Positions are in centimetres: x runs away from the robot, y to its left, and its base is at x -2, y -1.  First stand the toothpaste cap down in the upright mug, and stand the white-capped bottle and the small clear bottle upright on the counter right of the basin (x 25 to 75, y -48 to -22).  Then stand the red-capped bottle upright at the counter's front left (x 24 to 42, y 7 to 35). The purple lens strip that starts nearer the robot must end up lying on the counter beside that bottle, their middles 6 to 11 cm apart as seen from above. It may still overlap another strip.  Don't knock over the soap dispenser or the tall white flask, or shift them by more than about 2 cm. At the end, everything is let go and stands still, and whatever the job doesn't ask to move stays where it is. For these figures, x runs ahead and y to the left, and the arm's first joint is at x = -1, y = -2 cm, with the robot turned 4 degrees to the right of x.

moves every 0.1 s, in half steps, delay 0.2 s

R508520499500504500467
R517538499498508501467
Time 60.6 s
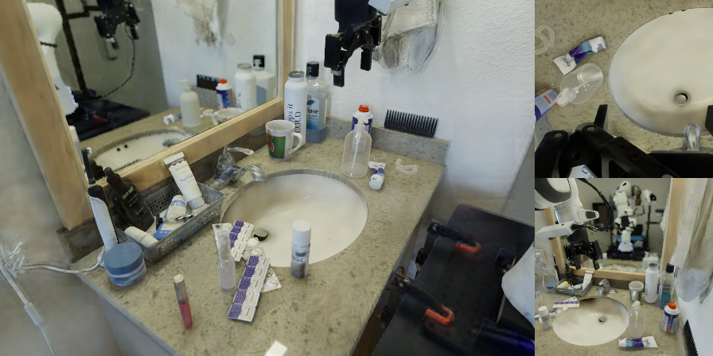C531 R543549424511598515428518433088e620450336

R524558501499520503470
R528570505499534507479
R528572510499544509488
R525572513498550510500
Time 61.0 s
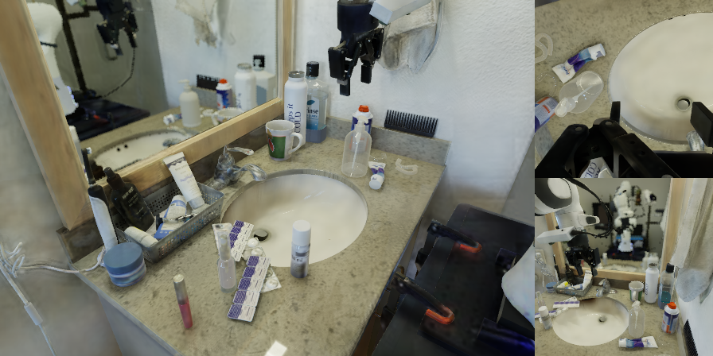C531 R546556423512598513424517438058e619450337

R523568514496554512500
R522566517496554512500
R526564515496556512500
R527564513496556510500
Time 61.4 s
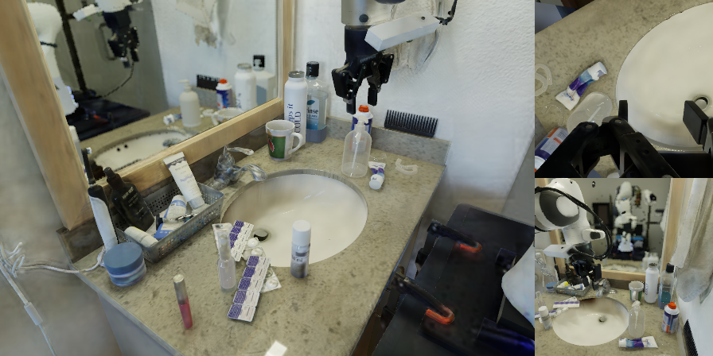C531 R551566425511599508410514458055e616450339

R529564507496556510500
R531562507496556512500
R533562506496556512500
R535562505496556512500
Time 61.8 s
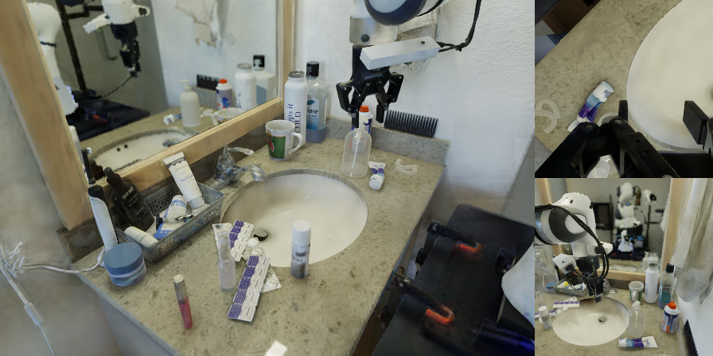C531 R555575426509599503403510479055e614450343

R535562505498558510500
R534562508498558510500
R531560511498554510500
R527556513498550510500
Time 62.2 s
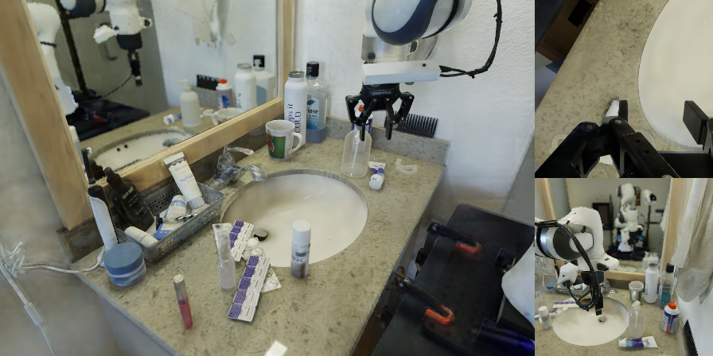C531 R561585426505600498401505509055e612450347

R522546512499542507500
R517538515498532505500
R512532514500524504500
R509528516500518504500
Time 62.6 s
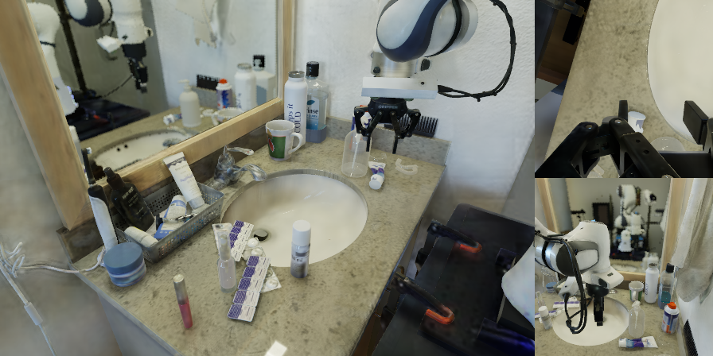C531 R565592427501600496404503529055e610451352

R509524516502516504500
R508522514502514504500
R506520515502512504500
R506518515502512504500
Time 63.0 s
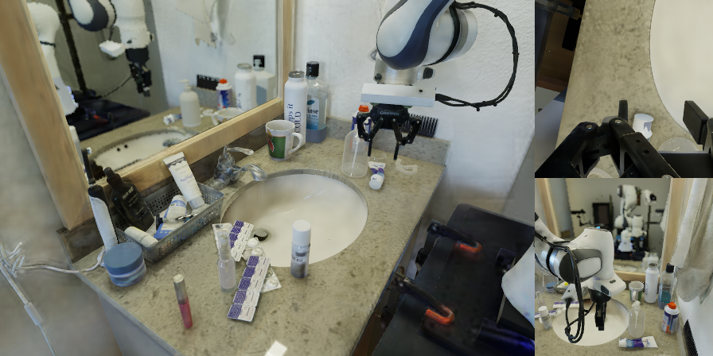C531 R567596428500600495406502535055e608451355

R505516513502512504500
R505512511501510502500
R502508510501508502500
R500504511501506502500
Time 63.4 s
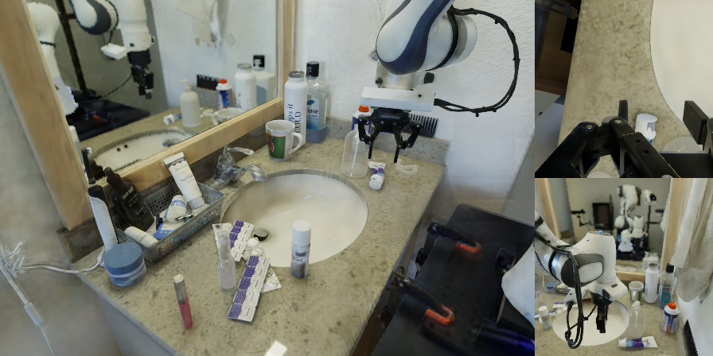C531 R568598429500600495407501538055e607452357

R500502511501506502500
R500500511503506503500
R498500512503506503500
R499500509
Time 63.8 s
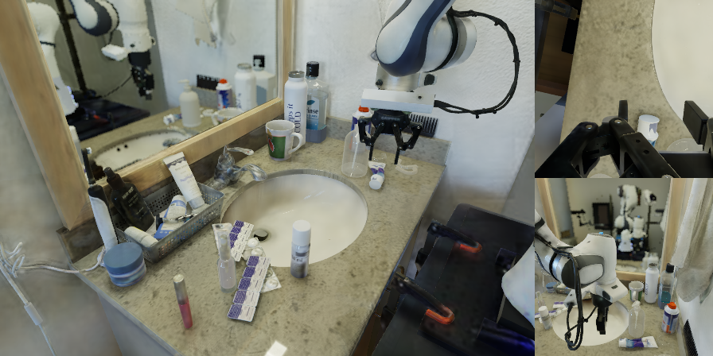C531 R568599429499600495408501538055e607452358

R500500504
hold
hold
hold
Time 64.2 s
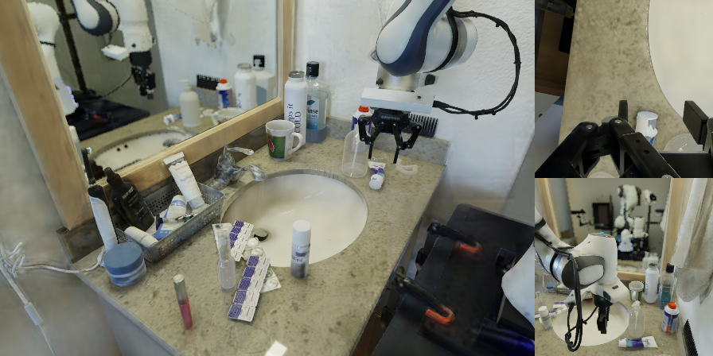C531 R568599430498600496408500540055e606452358

hold
R508518514
R518536527
R524554538
R527566545
R521572550497494499500
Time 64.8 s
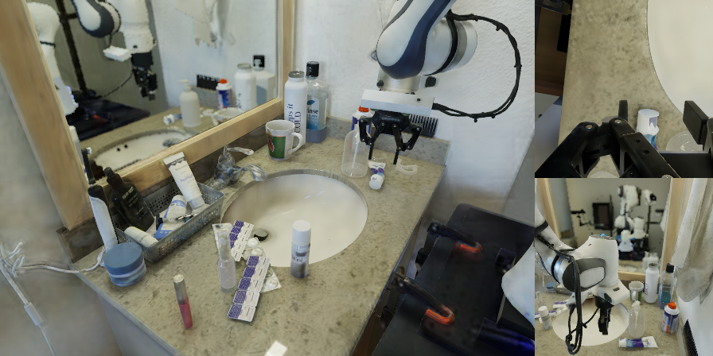C531 R570602432498600497410499543055e605453361

R516572554499492498500
R507572558499492498500
R501572558500492500500
R497570549498492501500
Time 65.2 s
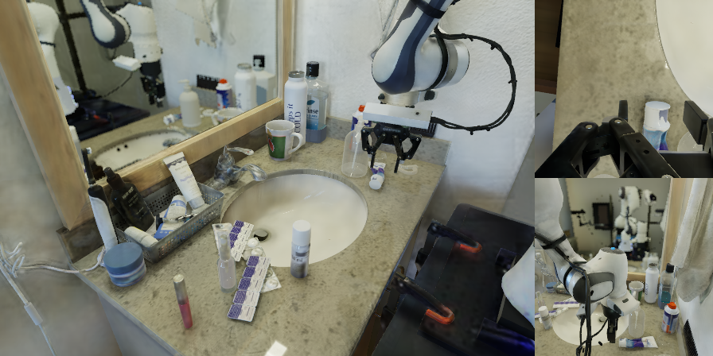C531 R573610438498600497410500543055e600457370

R493570540498492501500
R491560525498492501500
R489550515498492501500
R489534509501494502500
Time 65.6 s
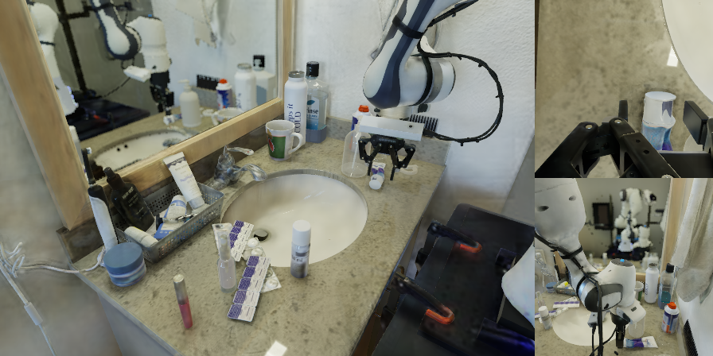C531 R574620444499600497410500543055e595462381

R488522507501494502500
R490510506499492503500
R491504504499492503500
R491500504499492503500
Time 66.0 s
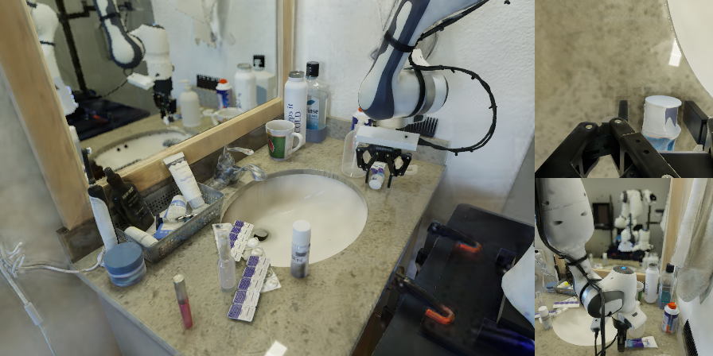C531 R574626445500600497410501543055e593466386

R491498504499494503500
R490500502499494503460
R492500501499494503460
R494502500499494503460
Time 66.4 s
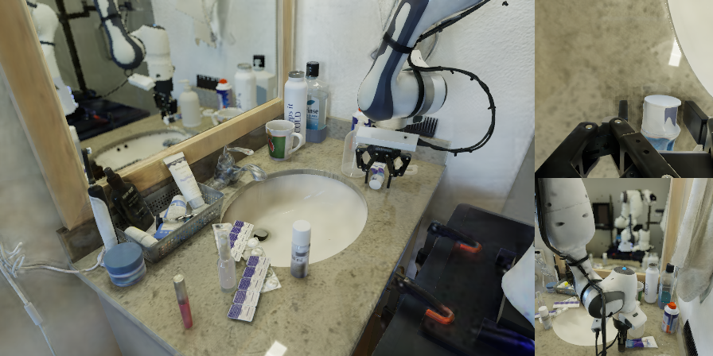C531 R573626446499600497410501543053e592467387

R496502500501496502460
R498500501500498500466
R499500498500498500467
R499500498500498500467
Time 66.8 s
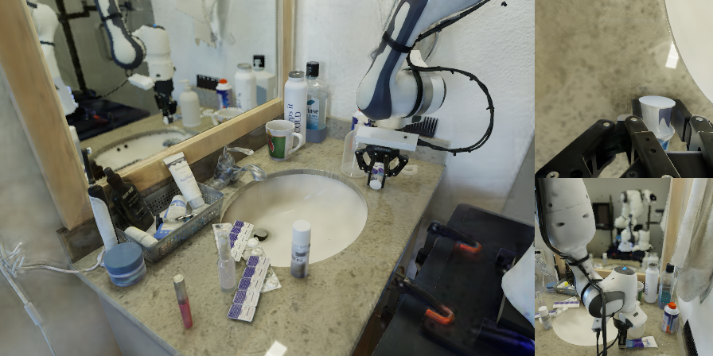C531 R573626446498600497409500541033e593467387

R499500498500500500467
R496492480
R494486459500504500490
R492480434500508500490
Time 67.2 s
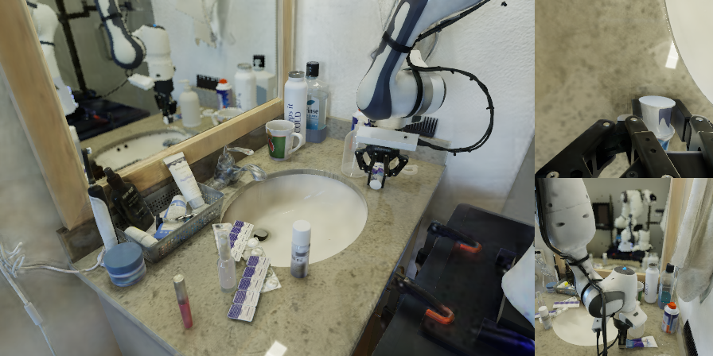C531 R573626446498600496408500540033e593467386

R490474413500512500490
R488472399500516500490
R488470394502518499490
R489474396502516499490
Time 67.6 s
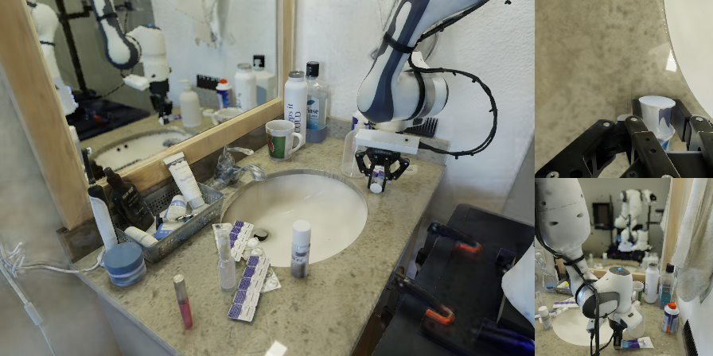C531 R571626438498600496409500542033e592465384

R490480398502516499490
R491488402503512501490
R492494404503510501490
R495498415503508501490
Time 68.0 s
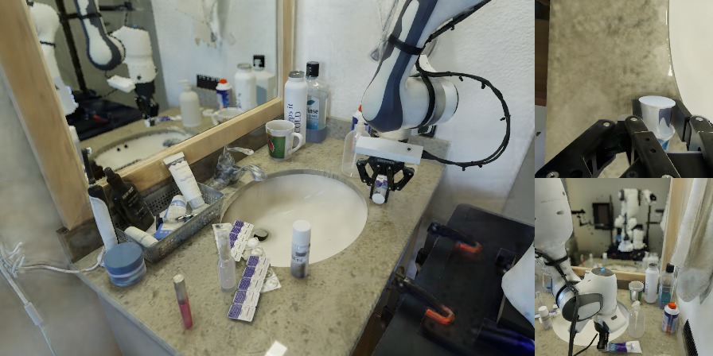C531 R569626425498600495411501546033e592462379

R496500424502508499490
R501500441502506499490
R505500455499506498490
R507500465499506498490
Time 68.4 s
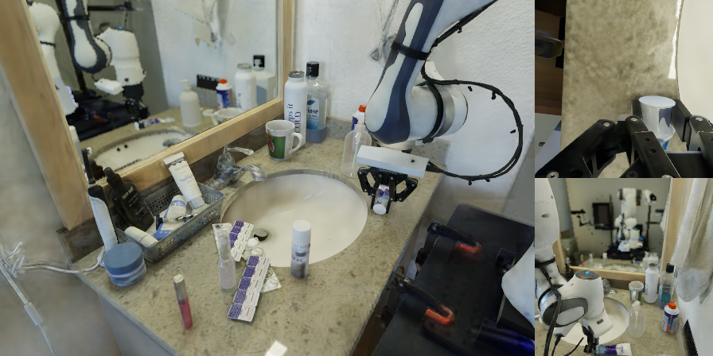C531 R567626417497600497412499547033e591461376

R507500471498506496490
R508498473498506496490
R508498473498506496490
R509498475498506496522
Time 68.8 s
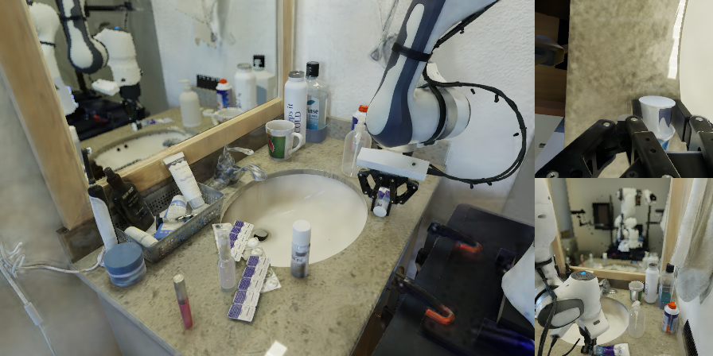C531 R567626416497600497412499548033e591461376

R509498475499504498522
R509498475499504498522
R508498477499504498516
R501494487500504500507
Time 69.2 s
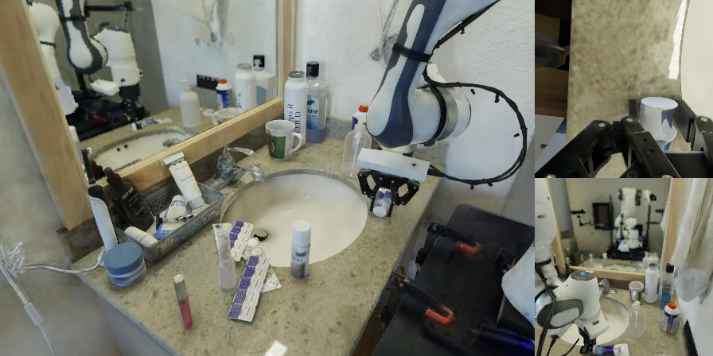C531 R568627414498600497412500548048e591461376

R498492496
R498492501
R499492503
R498494501
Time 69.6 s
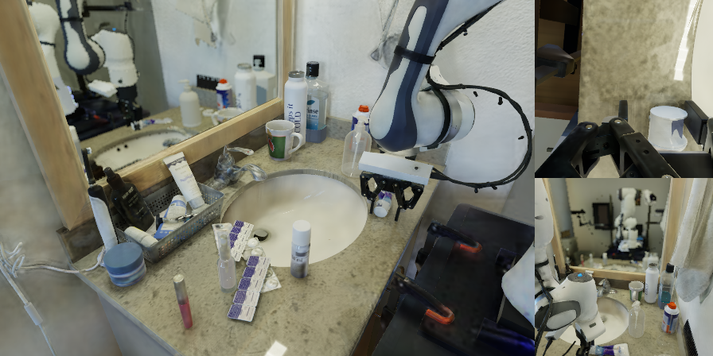C531 R568627412498600496413500549055e591461375

hold
hold
hold
R501486502
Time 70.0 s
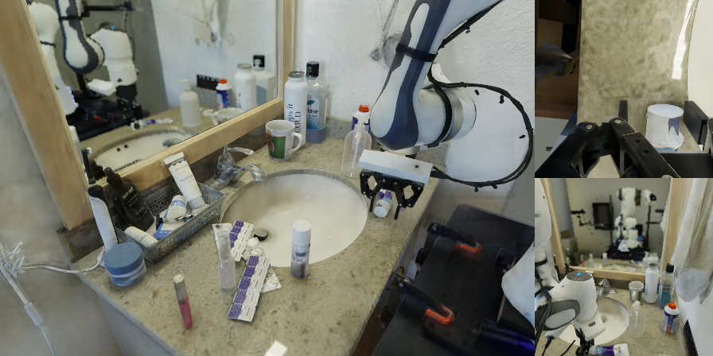C531 R568626412498600497413500549055e592460374

R502468504
R502452510
R504438514496498500500
R504438524487488501500
R506444534478480505500
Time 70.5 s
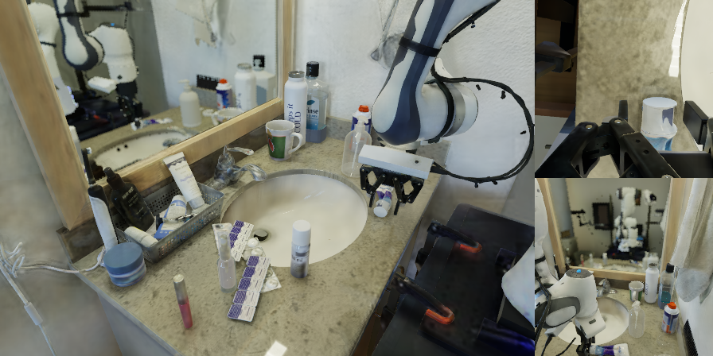C531 R567621414497600498413499550055e594458370

R510452550471470508505
R518460564468464511505
R517476556473472509505
R525482548475474508500
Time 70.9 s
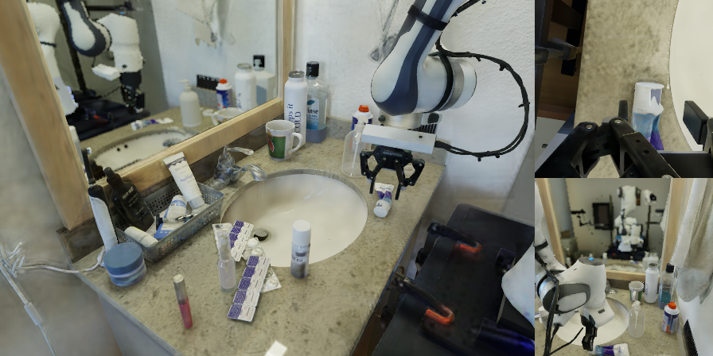C531 R568613418495599487409501541060e600455366

R526490537475474508500
R527496532475474508500
R523502529479480507500
R521504528483484505500
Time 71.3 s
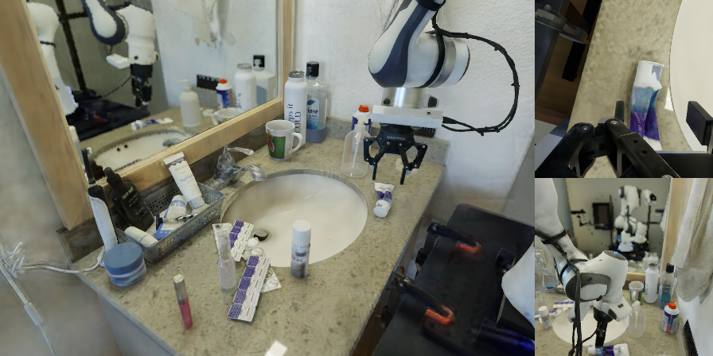C531 R571609423493597478405501532061e602455367

R516506528486486504500
R515504526486488504500
R515502526488488503500
R518502527488488503500
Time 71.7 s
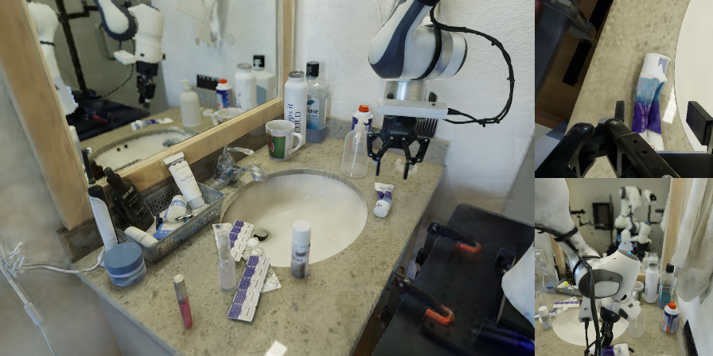C531 R573608426493596471403500526061e602456370

R520502526488488503500
R519502525490490502500
R517506521492490501500
R515508515492492501500
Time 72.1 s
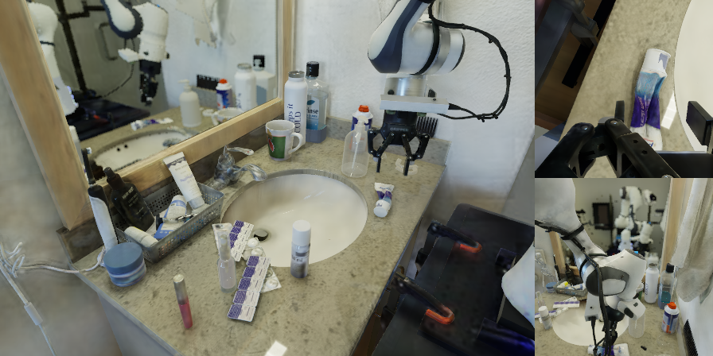C531 R574606428492595469403499523061e602457371

R514508512491492499500
R514508512493494499500
R514508512493494499500
R512510512496494500500
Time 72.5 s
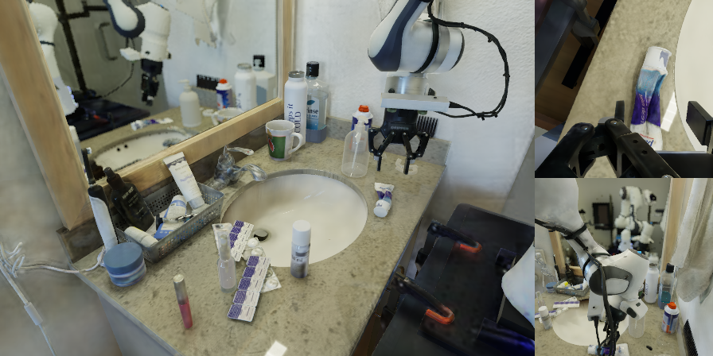C531 R575606428492594467402499522061e602457373

R510508509
R506506504
hold
hold
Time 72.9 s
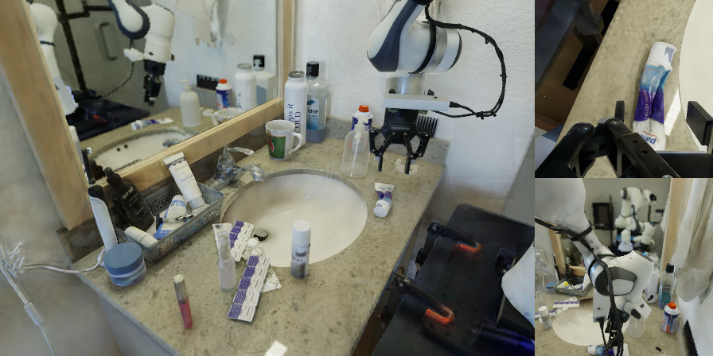C531 R576608430492593465402499520061e601458375

R499496498
R499496498
R499496498
R499496498
R499496498
R499496498
R499496498
R499496498
R498496496
R498496496
R498498496
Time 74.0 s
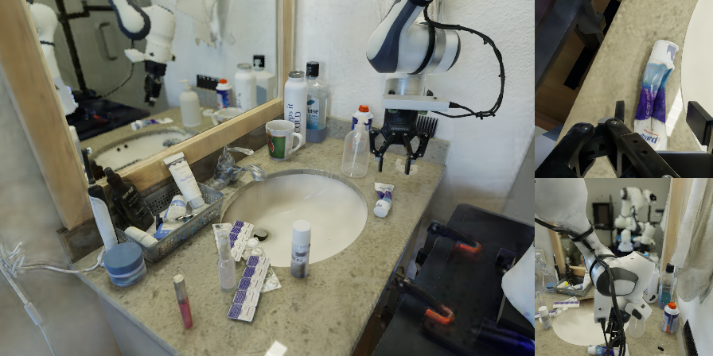C531 R576608430493593465402500519061e601458375

R500498496
R500500494
R500500494
R500500496
hold
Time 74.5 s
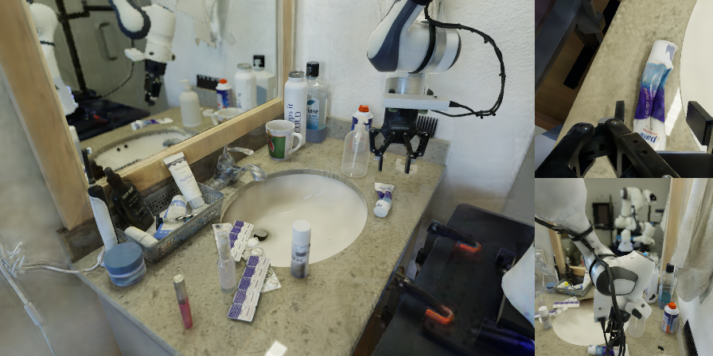C531 R576607430493593465402500519061e601458375

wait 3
R500518515502500499500
R501534528504498498500
R499556539507496497500
R496574547510494498500
R494568544508492499500
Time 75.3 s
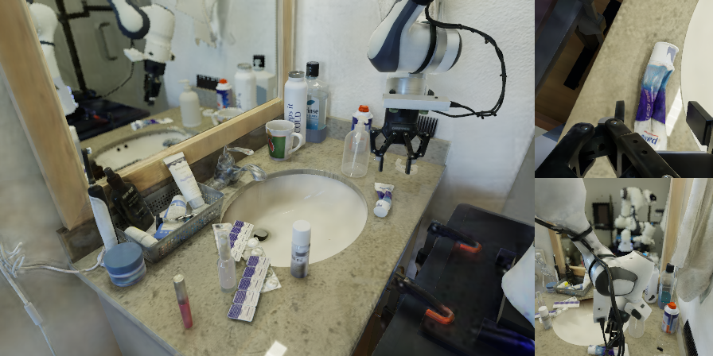C531 R576608430493594466402500520061e600459376

R493570535506494500500
R494564533504496500500
R495560528
R494556526
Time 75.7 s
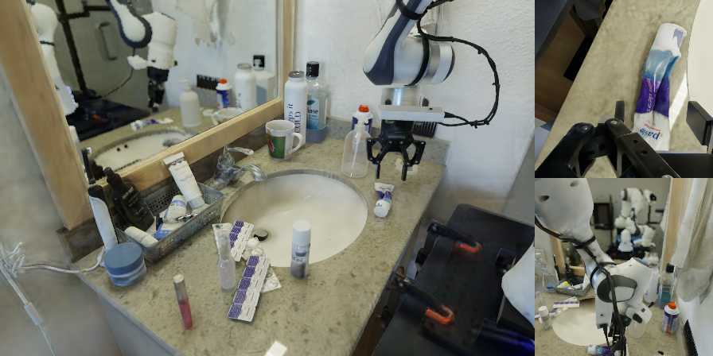C531 R576616433495595468401501517061e598462381

R494544526
R493540525
R492538523
R492540523
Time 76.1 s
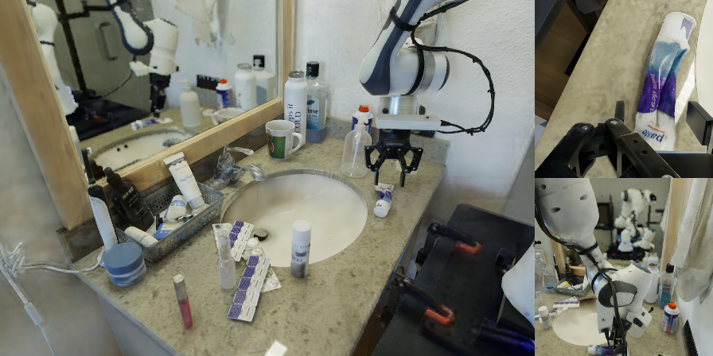C531 R577620433497595468401502516061e596464384

R491542521
R493542520
R493538520
R494532522
